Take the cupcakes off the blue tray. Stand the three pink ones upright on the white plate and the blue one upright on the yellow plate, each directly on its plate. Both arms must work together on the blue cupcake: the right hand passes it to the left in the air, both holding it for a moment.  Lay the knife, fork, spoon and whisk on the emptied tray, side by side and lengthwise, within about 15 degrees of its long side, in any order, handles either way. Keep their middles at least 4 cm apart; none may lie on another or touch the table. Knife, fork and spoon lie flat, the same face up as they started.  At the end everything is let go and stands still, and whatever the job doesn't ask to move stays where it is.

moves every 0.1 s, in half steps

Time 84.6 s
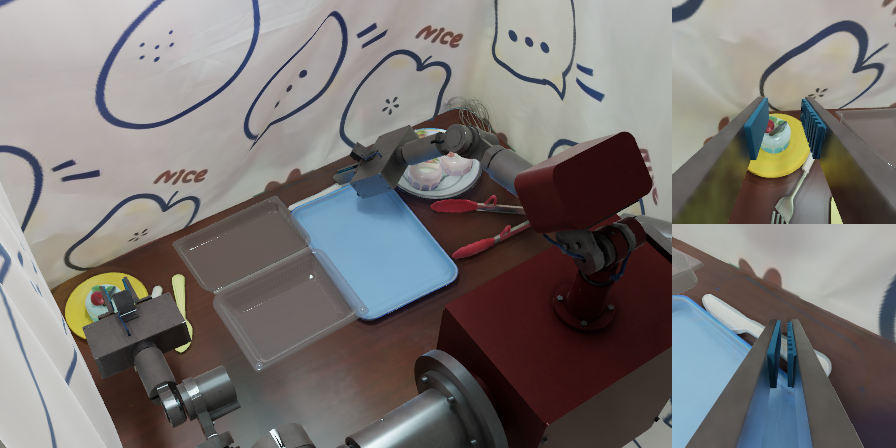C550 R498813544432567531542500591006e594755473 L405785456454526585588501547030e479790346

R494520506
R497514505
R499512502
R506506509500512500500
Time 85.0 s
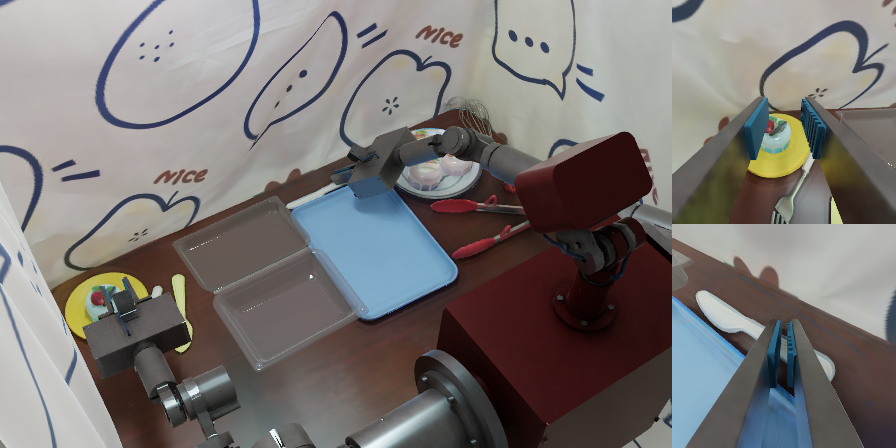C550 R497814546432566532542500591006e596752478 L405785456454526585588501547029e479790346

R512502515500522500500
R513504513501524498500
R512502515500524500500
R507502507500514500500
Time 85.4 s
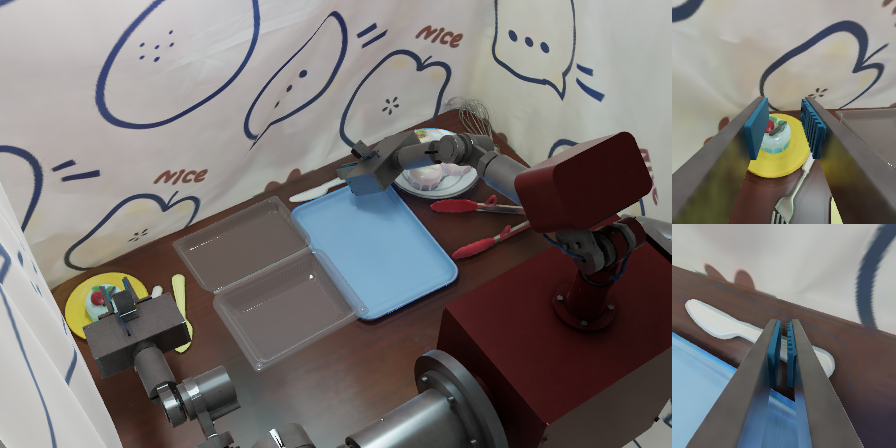C550 R500814550438566543558501581006e593756472 L405785456454526585588501547029e479790346

R507502507501512498500
R510502514500518500500
R508502510502516501500
R508502510503514499500
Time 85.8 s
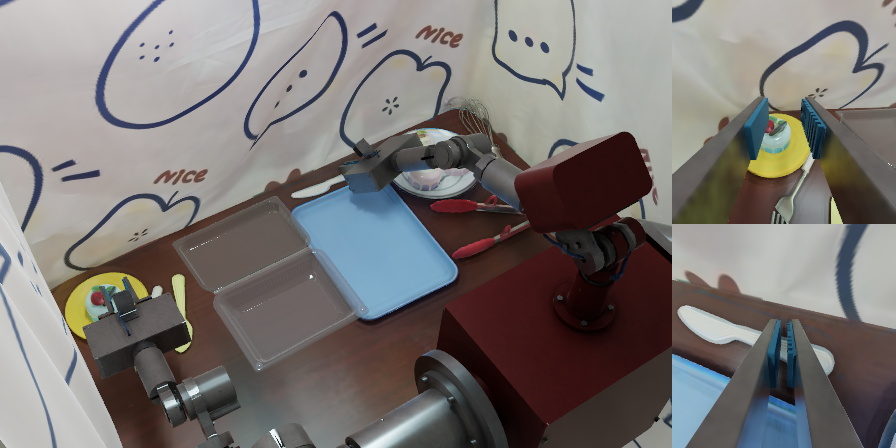C550 R502814552444565551567501574006e592756470 L405785456454526585588501547029e479790346

R508502510501514498500
R508500510500514500500
R506500506500510500500
R504502505501508498500
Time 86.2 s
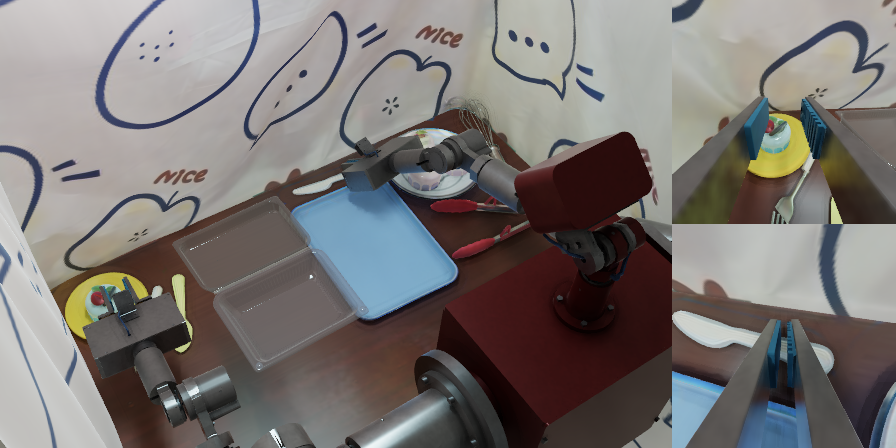C550 R503814554449565556574501567006e591755469 L405785456454526585588501547029e479790346

R505502508500510500500
R506500509500510500500
R507500507501510498500
R506500506501510498500
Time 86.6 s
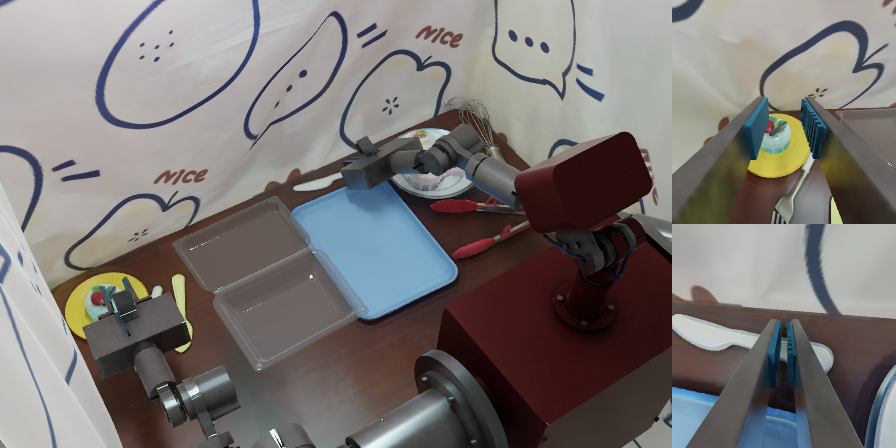C550 R504814555452565559578501562006e590754470 L405785456454526585588501547029e479790346

hold
Re505506503
R501496498e504510498
R502490501
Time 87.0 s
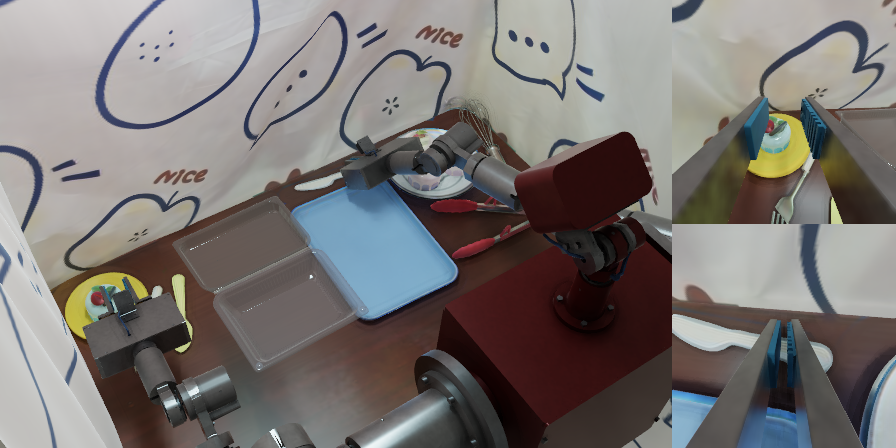C550 R505814556455565561580499561006e591754471 L405785456454526585588501547029e479790346

R499488497
R498484499
R498492499
hold
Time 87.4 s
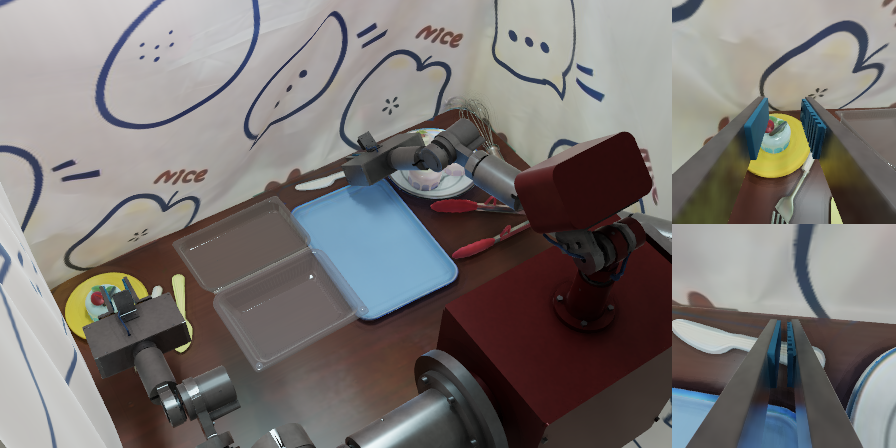C550 R505812556455565561580498560006e590754470 L405785456454526585588501547029e479790346

hold
hold
hold
hold
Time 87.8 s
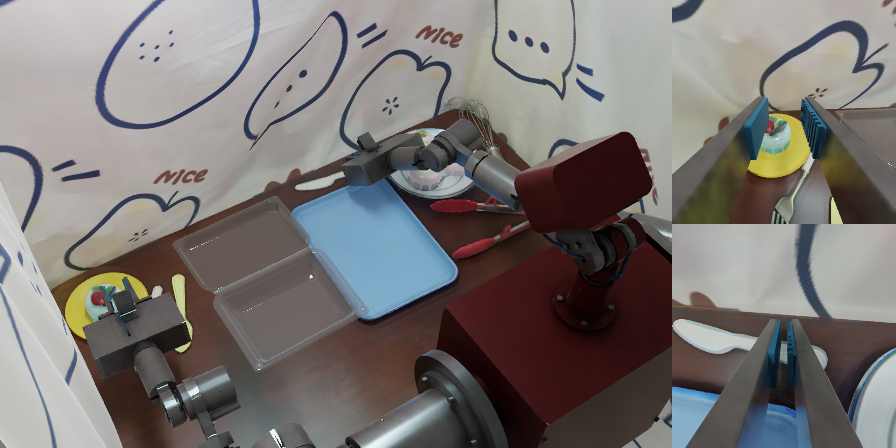C550 R505812556455565561580499560006e590754470 L405785456454526585588501547029e479790346

hold
hold
hold
R496500495501490503530
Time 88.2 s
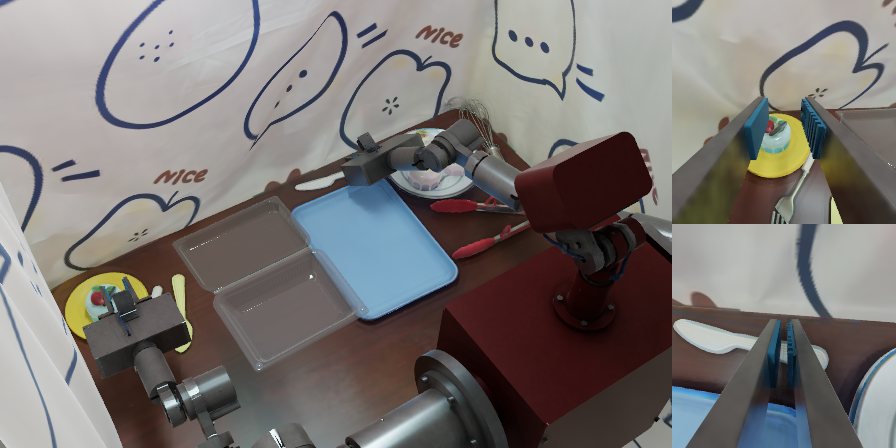C550 R505811555454565560579499562016e591755470 L405785456454526585588501547029e479790346

R491500492501480503531
R486504489499474502510
R483502489501468503500
R484500488502466504500
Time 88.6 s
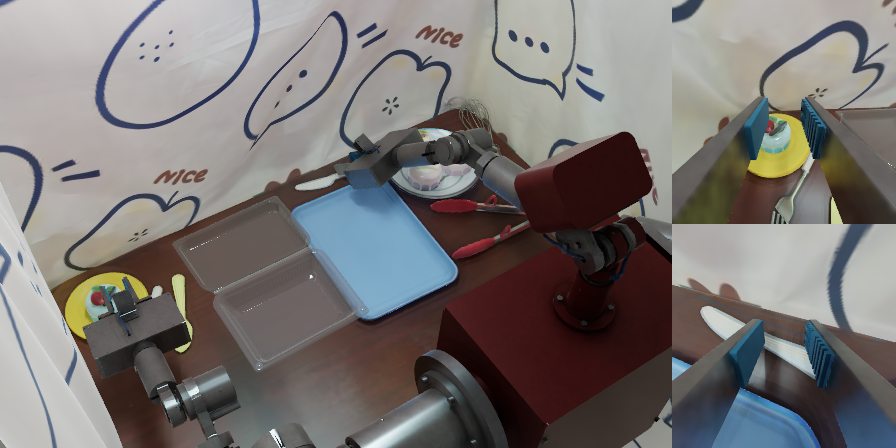C550 R502811553443564551565499576036e593757471 L405785456454526585588501547029e479790346

R484500488500466504500
R488502490498474503500
R490498496501482503500
R494504498502490501500
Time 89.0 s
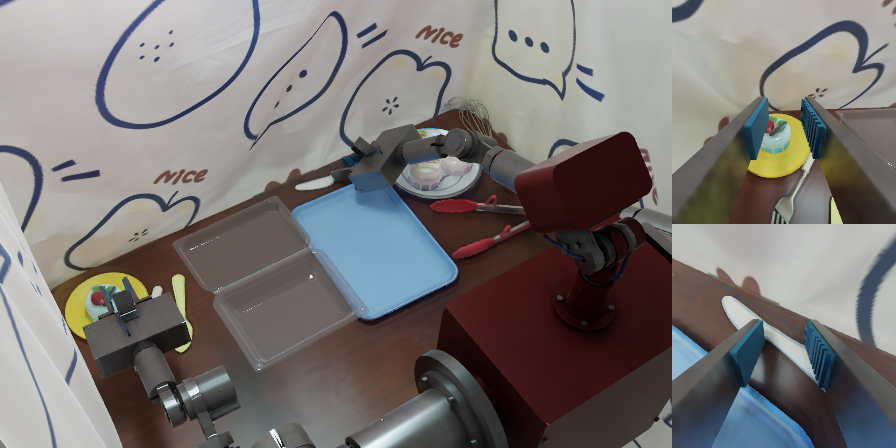C550 R499813551432563538548499588036e596755477 L405785456454526585588501547029e479790346

R500514500
R502510501
R502508501
R500510500
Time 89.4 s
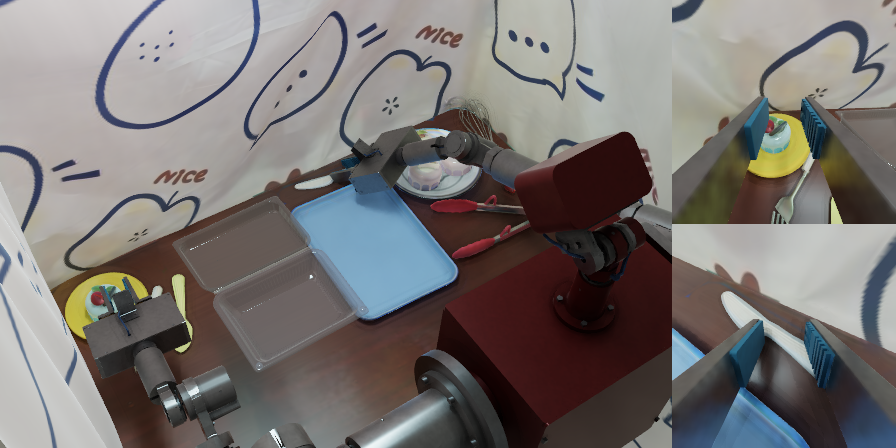C550 R499814551432562538548499588036e597754479 L405785456454526585588501547029e479790346

R500508500500500500495
R502502501500500500495
R500500500500500500493
R498502499498500499493
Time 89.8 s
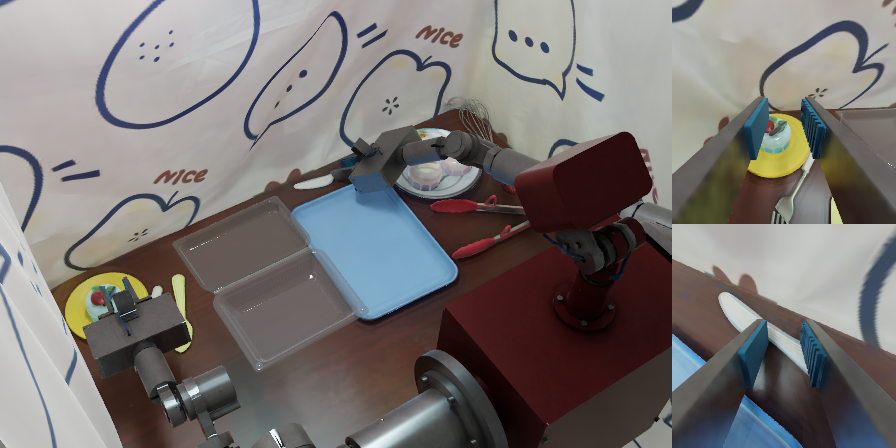C550 R498814552431562538548500588028e598753480 L405785456454526585588501547029e479790346

R500502500498500499493
R502500501500500500495e500506496
Re498508492
hold
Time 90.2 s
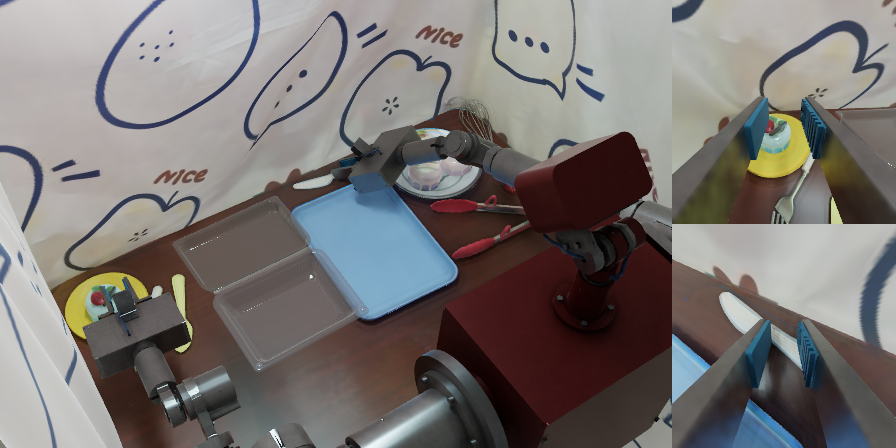C550 R498814552431562538548500588023e598753480 L405785456454526585588501547029e479790346

hold
hold
R503500502500514500500
R508500505500528500500
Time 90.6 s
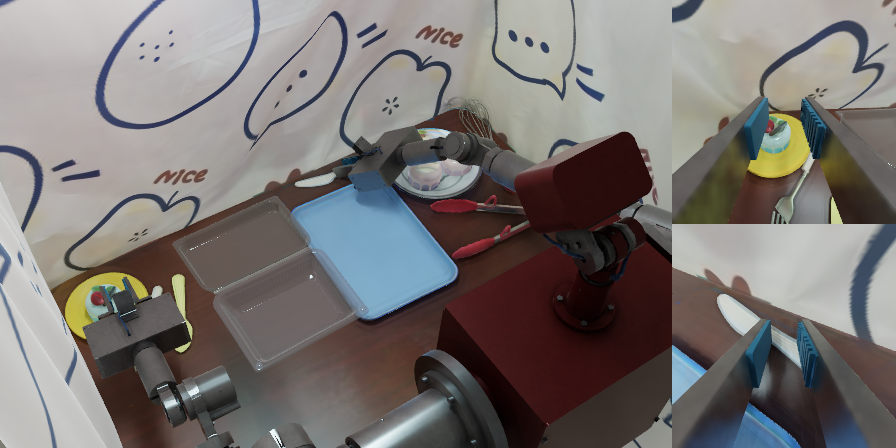C550 R500814553435562543555501583023e597755477 L405785456454526585588501547029e479790346

R507504500501528498500
R507502500501528498500
R504500500503516499500
R503500499503514499500
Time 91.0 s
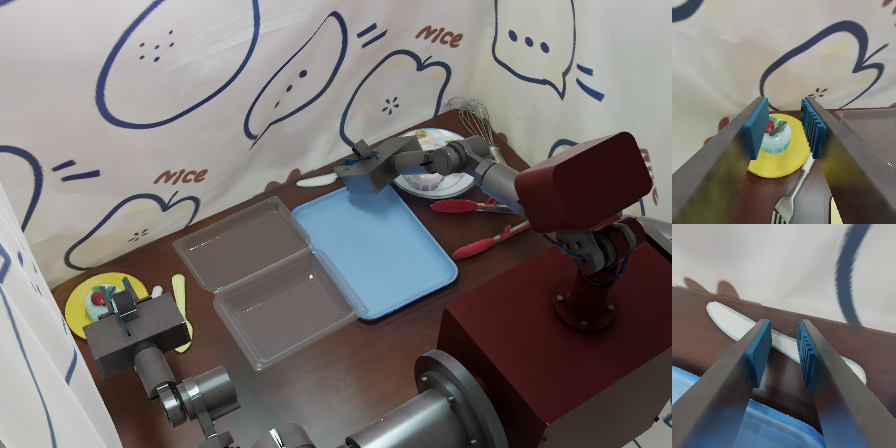C550 R500814553442562553567500574023e594758471 L405785456454526585588501547029e479790346

R506500502500522500500
R504500500501516498500
hold
hold
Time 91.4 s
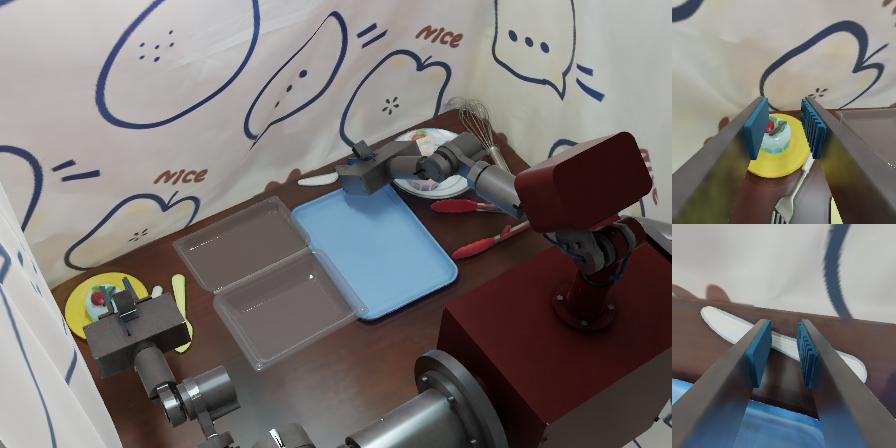C550 R501814553448562559575500566023e592758469 L405785456454526585588501547029e479790346

R498496499500500500505
R498494499500500500505
R498486499
R498480499
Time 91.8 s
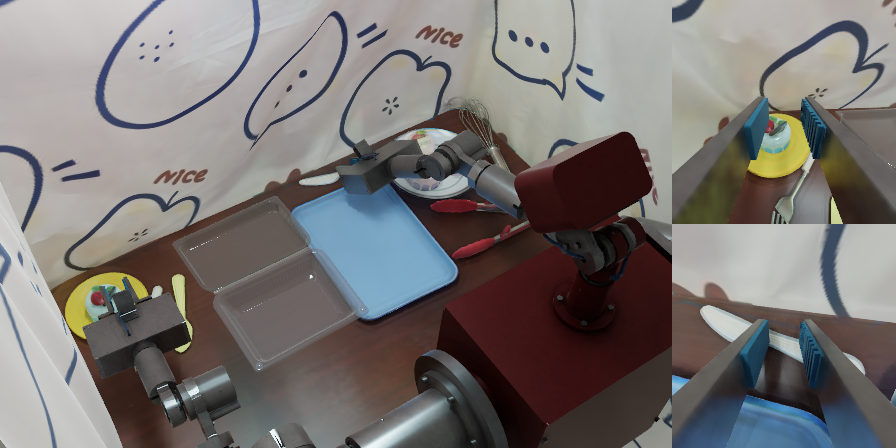C550 R502813553449563559575499566027e592758469 L405785456454526585588501547029e479790346

R498486499499486502500
R497492498499474502500
R498498499499472502500
R497498498499470502500
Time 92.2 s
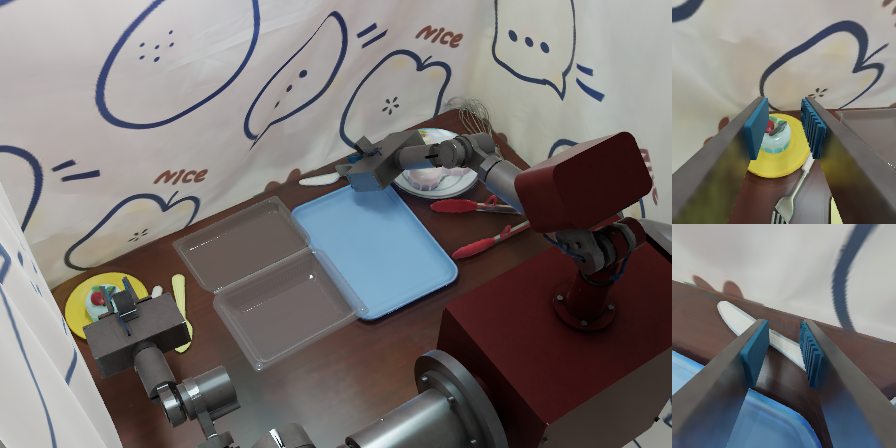C550 R502812552439563548561498579027e595759471 L405785456454526585588501547029e479790346

R499496502498472503500
R499496502499472502500
R499496502499484502500
R499494502
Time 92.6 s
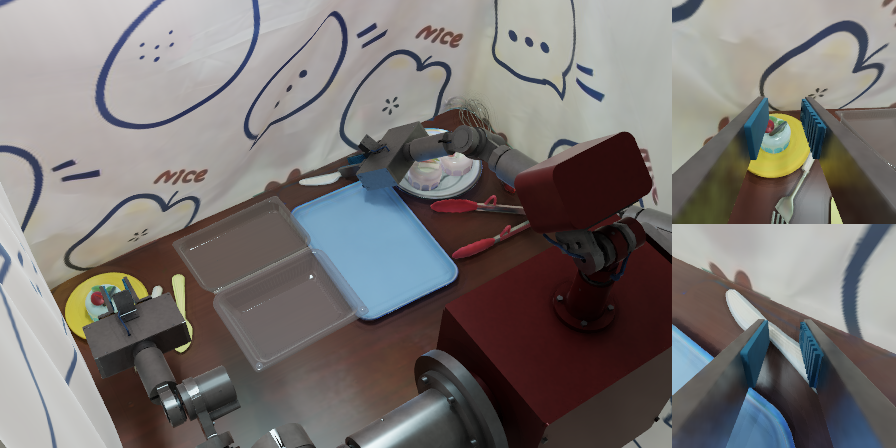C550 R502813553432563538548499588027e598757477 L405785456454526585588501547029e479790346

hold
hold
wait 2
R493500500500502500505
R487500501500504500505
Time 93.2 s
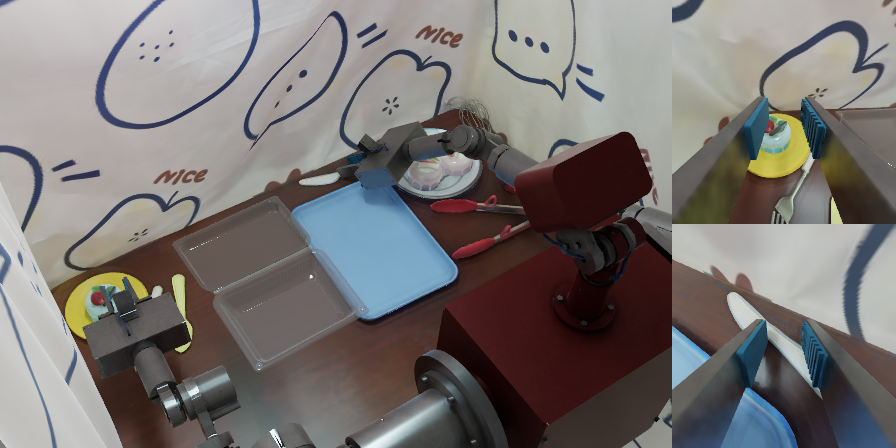C550 R501813553432563538549501587031e598756478 L405785456454526585588501547029e479790346

R492504502
R497510501
R500512500
R500510500
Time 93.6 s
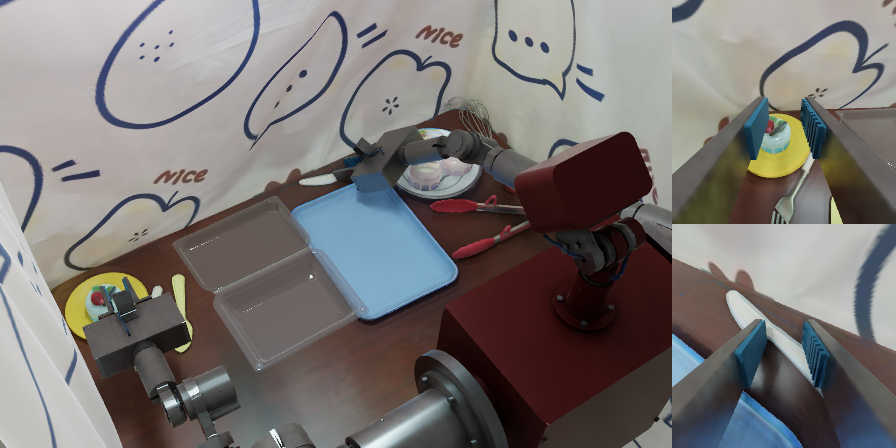C550 R500814552432563538549499587032e598755479 L405785456454526585588501547029e479790346

R502508501
R502506501
R499502502500500500495
R499500502500500500495
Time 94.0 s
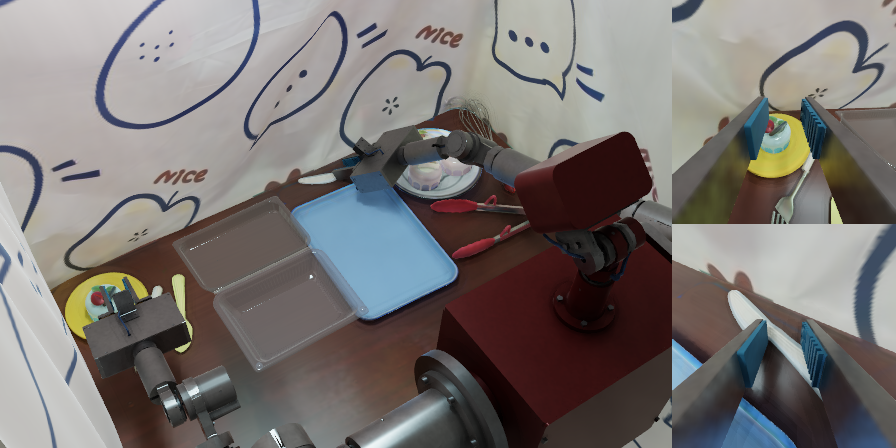C550 R499814553432562539549500587029e598753480 L405785456454526585588501547029e479790346

R500500500500502500493
R500500500500500500493
R501502498500500500494
hold
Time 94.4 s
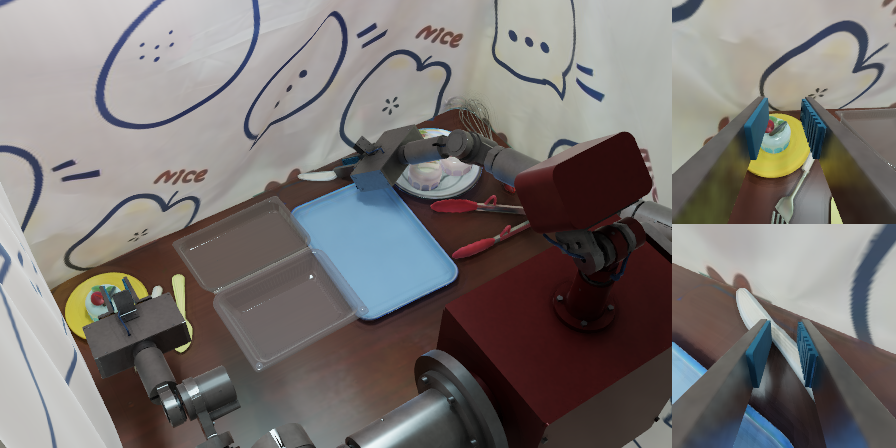C550 R500814553432562539550500587023e598754480 L405785456454526585588501547029e479790346

hold
hold
hold
R502500501500514500500
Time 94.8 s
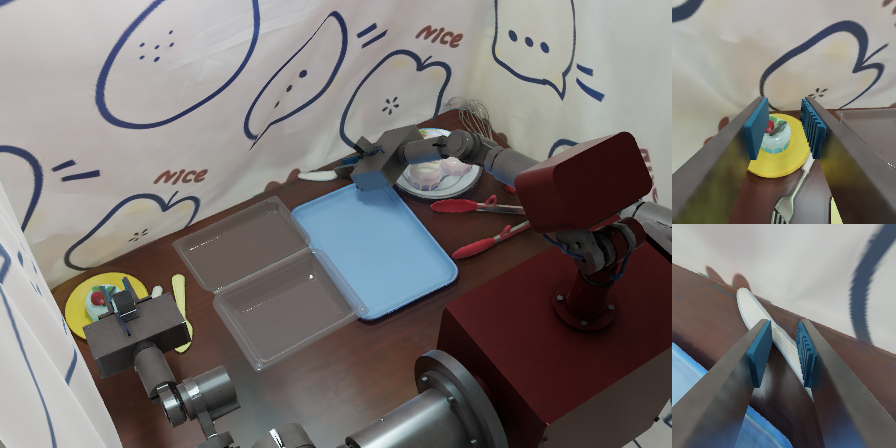C550 R500814554433562541552500585022e598754479 L405785456454526585588501547029e479790346

R504500500500526500500
R503504495501528498500
R503504495501528498500
R505500496501528498500
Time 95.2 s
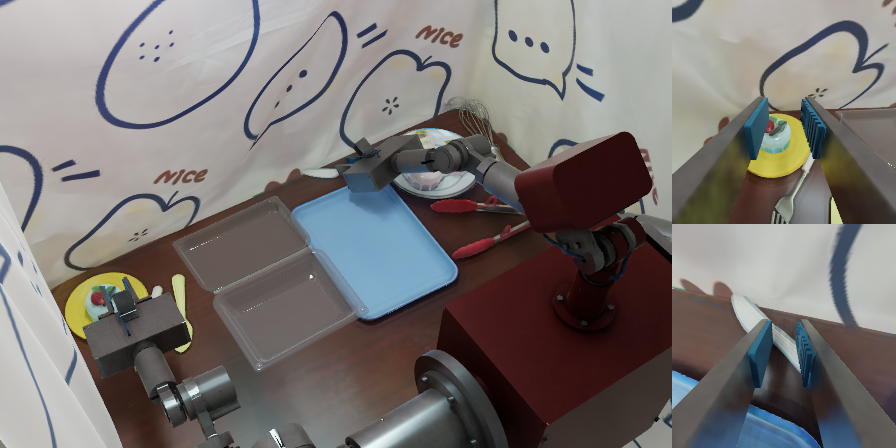C550 R501814554443562554570501572021e594758472 L405785456454526585588501547029e479790346

R507500497501530498500
R503500499502516497500
hold
R500498500500500500505
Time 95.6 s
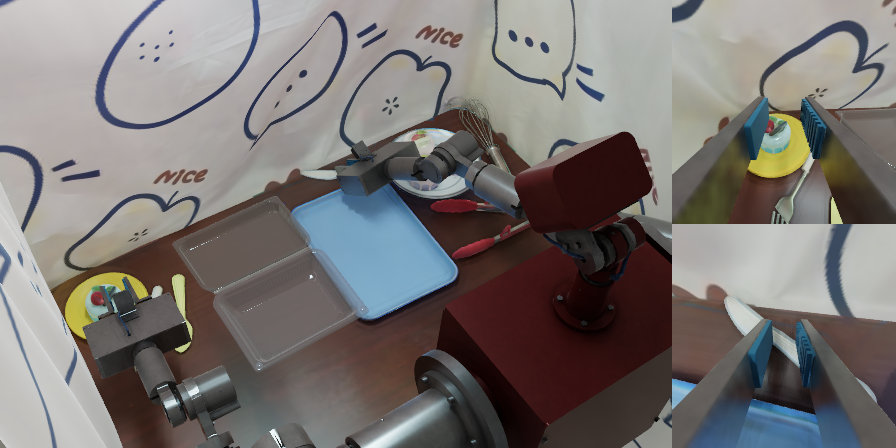C550 R501814553449562560576500565022e592757470 L405785456454526585588501547029e479790346

R500494500499500502505
R499486497
R498480499
R498486499500488500500
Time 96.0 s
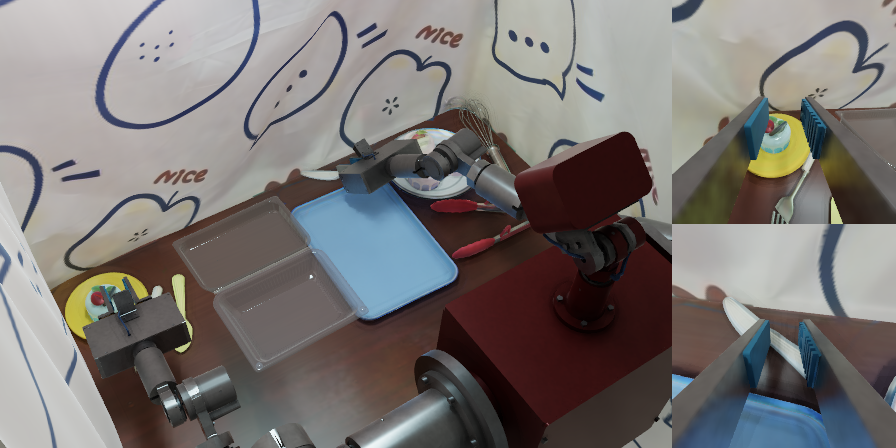C550 R502812552449563558575499567025e592758469 L405785456454526585588501547029e479790346

R498492499502474501500
R500500500499470502500
R500500500499472502500
R500498500499472502500
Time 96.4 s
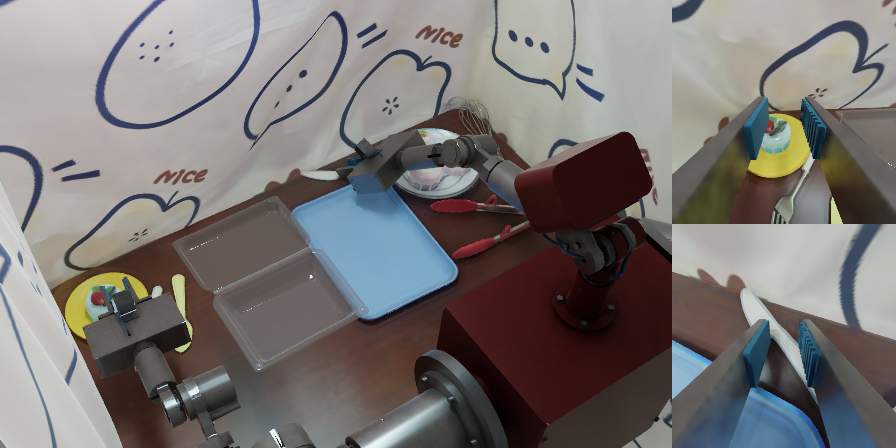C550 R501813551437563546558498582025e596760472 L405785456454526585588501547029e479790346

R499496502499470502500
R501496503499484502500
R500494504
hold
